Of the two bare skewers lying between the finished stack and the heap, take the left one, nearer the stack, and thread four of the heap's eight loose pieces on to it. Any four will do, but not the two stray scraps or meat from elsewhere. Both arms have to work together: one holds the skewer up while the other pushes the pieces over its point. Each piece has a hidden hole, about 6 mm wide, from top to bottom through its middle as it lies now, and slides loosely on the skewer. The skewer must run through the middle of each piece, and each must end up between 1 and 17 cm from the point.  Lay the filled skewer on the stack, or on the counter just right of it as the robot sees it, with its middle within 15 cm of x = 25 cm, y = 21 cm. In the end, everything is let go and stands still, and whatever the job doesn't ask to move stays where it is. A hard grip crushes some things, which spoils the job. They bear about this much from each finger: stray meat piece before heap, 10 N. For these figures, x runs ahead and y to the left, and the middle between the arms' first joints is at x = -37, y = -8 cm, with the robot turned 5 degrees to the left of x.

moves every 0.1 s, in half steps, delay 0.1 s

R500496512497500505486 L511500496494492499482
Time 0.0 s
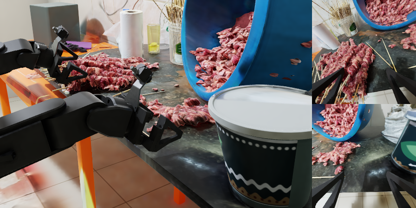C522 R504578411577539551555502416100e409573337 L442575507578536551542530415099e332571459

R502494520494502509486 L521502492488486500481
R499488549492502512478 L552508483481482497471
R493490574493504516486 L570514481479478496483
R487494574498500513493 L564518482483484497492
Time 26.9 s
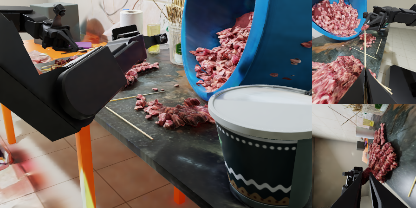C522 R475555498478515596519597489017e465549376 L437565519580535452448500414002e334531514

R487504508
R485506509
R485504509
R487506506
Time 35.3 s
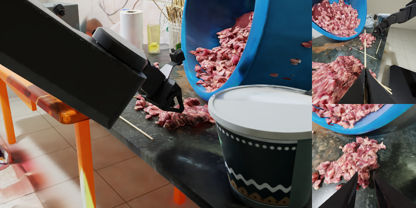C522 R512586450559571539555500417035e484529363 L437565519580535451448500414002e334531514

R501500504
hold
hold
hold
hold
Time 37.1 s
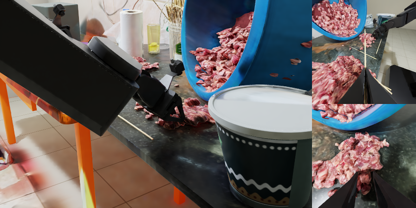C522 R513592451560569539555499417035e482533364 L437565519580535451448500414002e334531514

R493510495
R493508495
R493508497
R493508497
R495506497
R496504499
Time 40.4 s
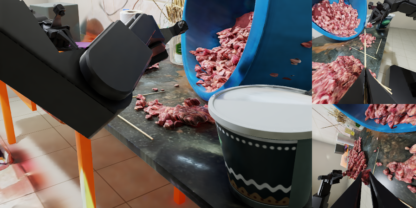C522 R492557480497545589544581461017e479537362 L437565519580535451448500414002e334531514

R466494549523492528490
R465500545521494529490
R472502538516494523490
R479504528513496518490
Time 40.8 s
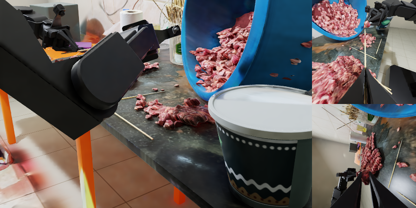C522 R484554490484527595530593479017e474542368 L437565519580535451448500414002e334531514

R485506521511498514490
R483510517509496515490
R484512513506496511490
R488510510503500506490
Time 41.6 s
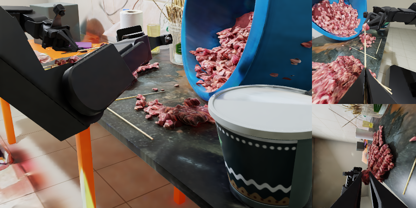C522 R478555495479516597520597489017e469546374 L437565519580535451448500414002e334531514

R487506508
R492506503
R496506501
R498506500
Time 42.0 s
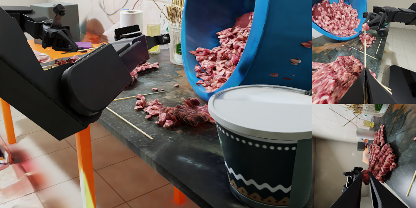C522 R477555497479515597519598489017e468547375 L437565519580535451448500414002e334531514

R498504500
R498506500
R498504500
R498504500
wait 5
R495500505
R491500508
R488498510
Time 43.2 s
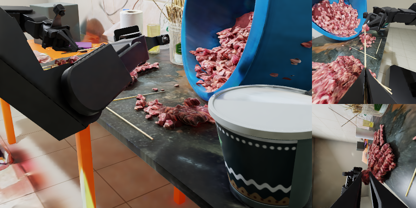C522 R476555497479515597520597489017e468547375 L437565519580535451448500414002e334531514

R487498508
R487502508
R485502509
R485502509
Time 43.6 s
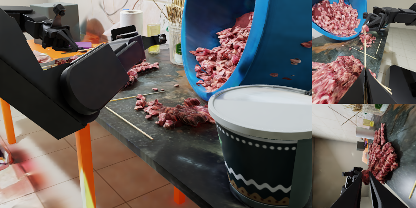C522 R474556499479515597520597489017e467547376 L437565519580535451448500414002e334531514

R485502509
R487502506
R487504506
R489502506
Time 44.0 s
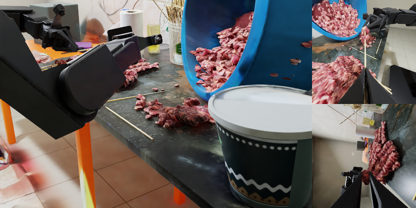C522 R472556500479515597520597489017e466548378 L437565519580535451448500414002e334531514

R487500508
R487500508
R485502509
R485504509
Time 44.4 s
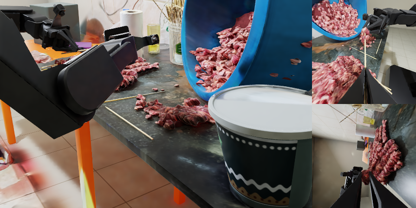C522 R469556502479515597520597489017e465548379 L437565519580535451448500414002e334531514

R487504508
R487504508
R487504506
R489504506
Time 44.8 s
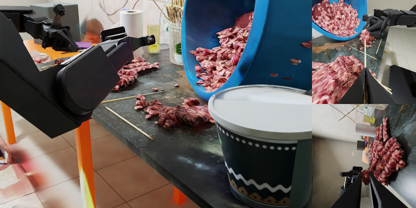C522 R467557503479515597520597489017e464549380 L437565519580535451448500414002e334531514

R489502506
R489500508
R487502508
R485504509
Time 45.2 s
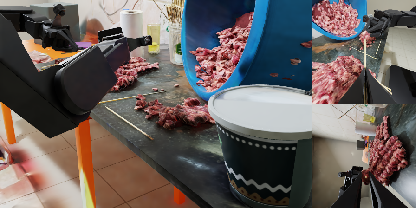C522 R465558504479515597520597489017e463549381 L437565519580535451448500414002e334531514

R485504509
R487504506
R487504506
R489504506
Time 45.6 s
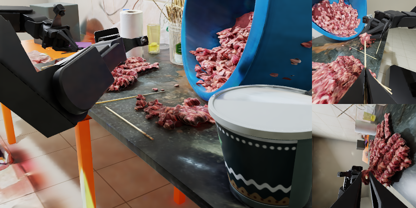C522 R462558506479515597520597489017e462550383 L437565519580535451448500414002e334531514

R493502505
Re506494501
Re508494499
R504498497
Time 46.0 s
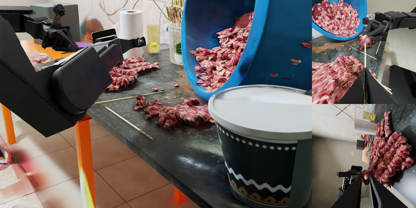C522 R460560507479515596519597489017e461550383 L437565519580535451448500414002e334531514

R511496496
R512494498
R508492499
R508494501
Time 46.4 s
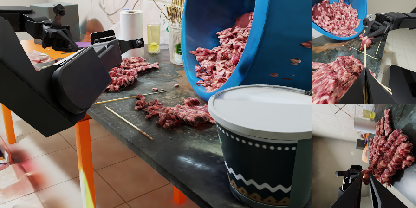C522 R459560507478516596519598489017e461550384 L437565519580535451448500414002e334531514

R508494499
R506496499
R504500497
R504500497
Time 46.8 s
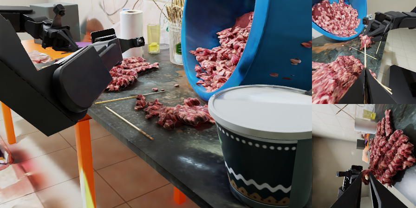C522 R460559507478515596519598489017e462550384 L437565519580535451448500414002e334531514

R504500497
hold
hold
hold
R500500500500500500516
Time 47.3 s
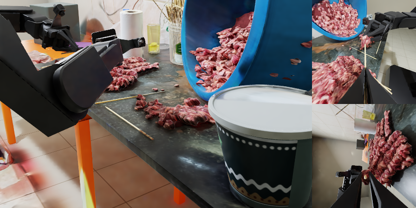C522 R460559507479516596519597489017e462550383 L437565519580535451448500414002e334531514

R500500500500500500516
R500500500500500500513
hold
hold
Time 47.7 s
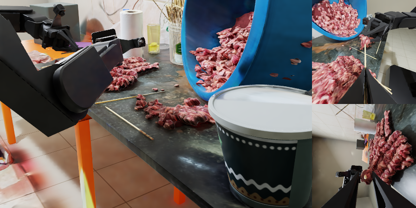C522 R460559507479516596519597489031e462549383 L437565519580535451448500414002e334531514

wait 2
R504498489
R508496476
R516494452495502495507
R521496435490502488507
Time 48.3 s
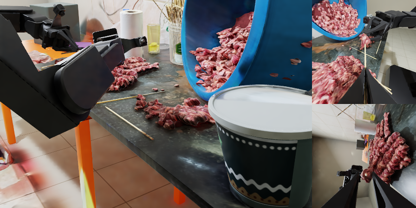C522 R462559504479517596520597487033e463549381 L437565519580535451448500414002e334531514

R510496454494500491500
R515500457489502486500
R522508451480506479500
R512494463489502482500
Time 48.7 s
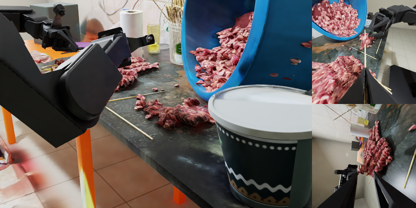C522 R468559494484527595527594477038e468548372 L437565519580535451448500414002e334531514

R530494464488502480506
R536498465481504475506
R524494473488502480500
R535498471488502480500
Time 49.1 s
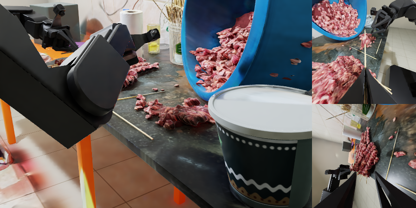C522 R475560486492540591538586466043e473543366 L437565519580535451448500414002e334531514

R541510468480504477500
R532504476487502482500
R541502478486504480500
R544516476479504475500
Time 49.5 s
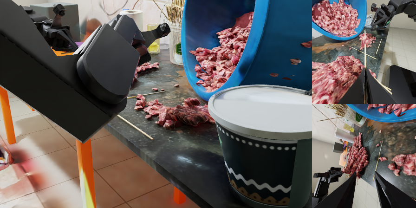C522 R484561480501550587547576455043e478538363 L437565519580535451448500414002e334531514

R534508484487502482500
R545508482486504480500
R553522478479506475500
R542520484483504483500
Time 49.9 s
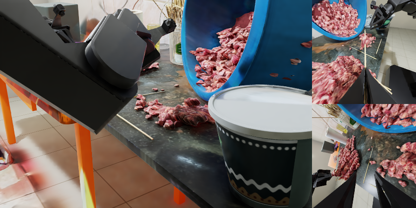C522 R491562477511558581557563447043e482533362 L437565519580535451448500414002e334531514

R552520483483506483500
R560530481478508478500
R546524486483506483500
R552524486483506483500
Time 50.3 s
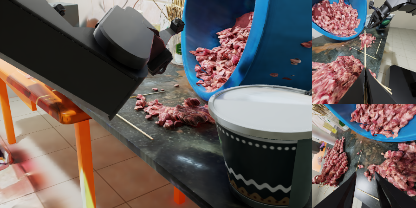C522 R501566474522565573562548438043e485528364 L437565519580535451448500414002e334531514

R560532485477508476500
R547526489483508483500
R542528496485506484500
R540532499482504481500
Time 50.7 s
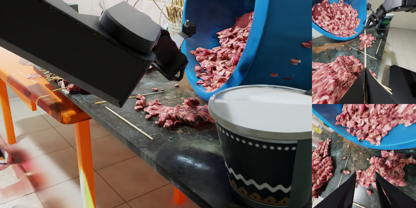C522 R512570470535570563563532429043e487524366 L437565519580535451448500414002e334531514

R537530501483504483500
R526524508487502486500
R520522511487502486500
R518524509488502488500
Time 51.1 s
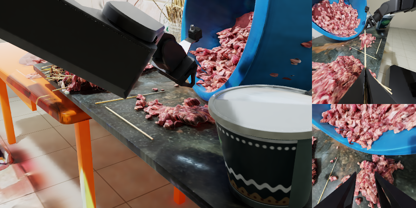C522 R520575468544571554564517425043e487522370 L437565519580535451448500414002e334531514

R512520512490502490500
R510514510492502491500
R504512511495500493500
R500506512
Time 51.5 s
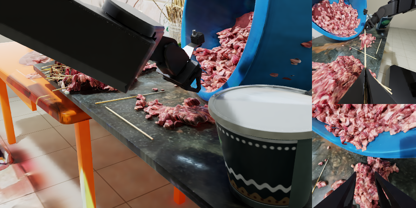C522 R524578468550572549563509423043e486521374 L437565519580535451448500414002e334531514

R500508512495500495500
R500510512492500491500
R499512516492500489500
R497510515493500493500
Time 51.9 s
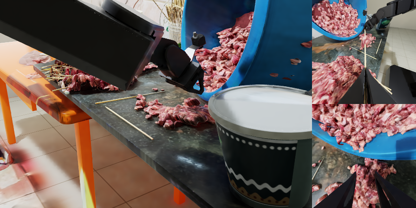C522 R526580468554571546562503422043e486521376 L437565519580535451448500414002e334531514

R494506513
R496500511
R494498511
R492500512
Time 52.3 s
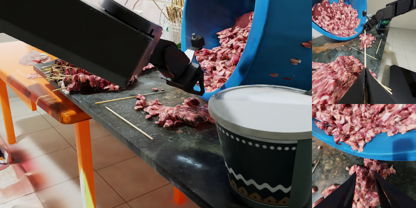C522 R526581468555571544561501421043e485521378 L437565519580535451448500414002e334531514

R492500512
R492500514
R492500512
R495500507
hold
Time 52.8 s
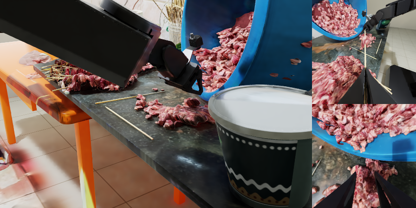C522 R525581469555571544562500422043e485521380 L437565519580535451448500414002e334531514

hold
hold
R498514502
R499524504
R495532505
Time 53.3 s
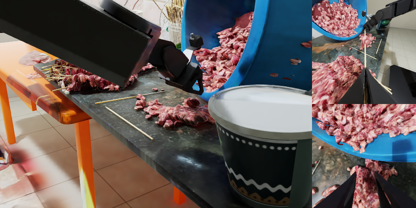C522 R526581470556570544562500421043e485521380 L437565519580535451448500414002e334531514

R491530504
R489534498
R491534494
R493534493
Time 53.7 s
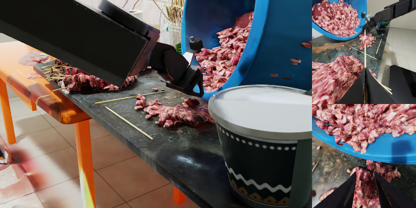C522 R527584471557570544562499421043e484522382 L437565519580535451448500414002e334531514

R491530496
R489528496
R487524498
R489520498
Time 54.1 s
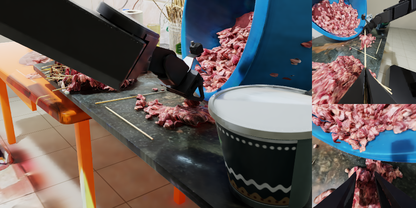C522 R527586470557570544562499421043e483523383 L437565519580535451448500414002e334531514

R489518498
R489516498
R489516496
R489516496
